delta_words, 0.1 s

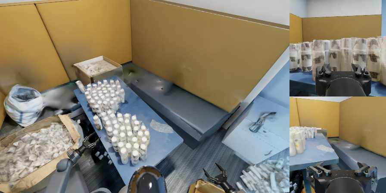R 491 997 316, -32 26 91, 94 -2 34, 103. L -366 1049 559, 58 0 81, 81 2 -58, 71. Camera 1431, 3 71 70, 100 -4 0

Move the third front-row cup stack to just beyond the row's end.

L right 16 up 6 near 21 tipnear 2 cw 5 tipleft 1 open 1
